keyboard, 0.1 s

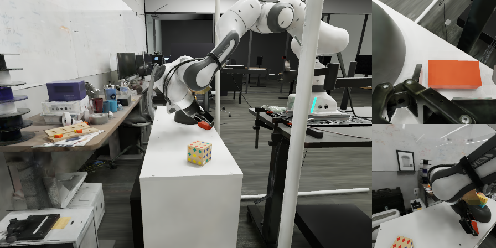R 95 295 968, 57 69 45, 63 -1 -78, 88. Camera 321, 0 30 96, 100 -1 0

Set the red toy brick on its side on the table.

> x1
